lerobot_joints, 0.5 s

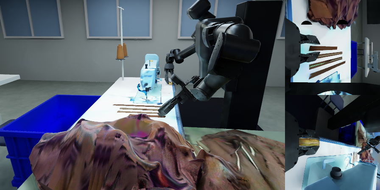R joints 55 -64 -29 -88 -23 -37 84, 192 -399 23, -10 70 -71, 99 14 0, 32. L joints 9 91 -65 -146 61 -20 60, 266 252 26, 71 -1 -71, -1 -100 0, 36. Camera 266 1211 446, 10 -94 -32, -99 -10 0
{"right_j1.pos": 55.5, "right_j2.pos": -63.6, "right_j3.pos": -29.3, "right_j4.pos": -88.1, "right_j5.pos": -23.0, "right_j6.pos": -37.4, "right_j7.pos": 83.6, "right_grip.pos": 30, "left_j1.pos": 8.9, "left_j2.pos": 91.4, "left_j3.pos": -64.7, "left_j4.pos": -145.8, "left_j5.pos": 60.8, "left_j6.pos": -19.6, "left_j7.pos": 60.4, "left_grip.pos": 34}

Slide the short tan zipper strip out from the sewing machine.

{"right_j1.pos": 55.4, "right_j2.pos": -63.3, "right_j3.pos": -28.4, "right_j4.pos": -89.8, "right_j5.pos": -23.6, "right_j6.pos": -36.6, "right_j7.pos": 82.8, "right_grip.pos": 19, "left_j1.pos": 8.8, "left_j2.pos": 91.4, "left_j3.pos": -64.7, "left_j4.pos": -145.8, "left_j5.pos": 60.8, "left_j6.pos": -19.6, "left_j7.pos": 60.4, "left_grip.pos": 34}
